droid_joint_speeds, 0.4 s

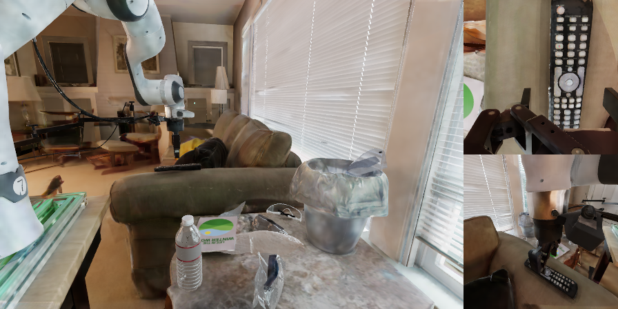R joints 39 44 20 -97 -24 130 73, 357 540 214, 0 -12 -99, 0 99 -12, 78. Camera 326 -478 483, 26 93 -25, 96 -27 2

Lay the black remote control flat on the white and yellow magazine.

[0.02, 0.11, -0.04, 0.02, -0.04, 0.09, 0.02, 0.11]
